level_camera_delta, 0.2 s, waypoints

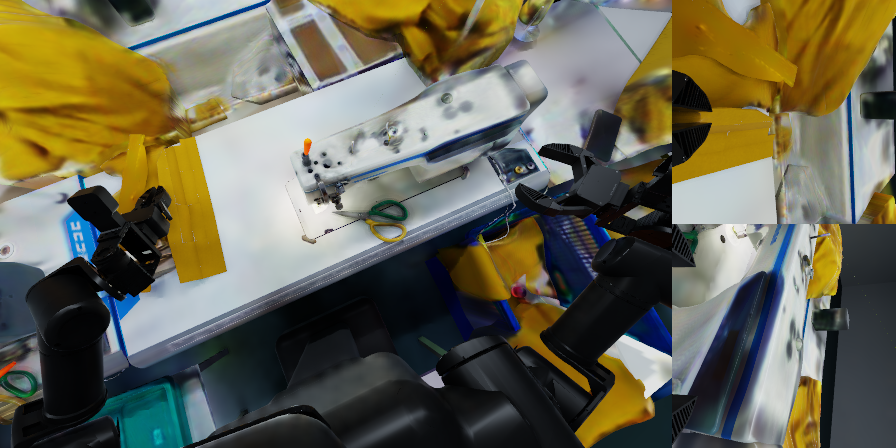R 369 497 226, -77 30 57, 60 2 80, 94. L -425 608 205, -22 58 79, 96 -1 27, 9. Camera 699, 0 98 21, 100 0 0

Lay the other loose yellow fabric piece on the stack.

L440500497499511501491
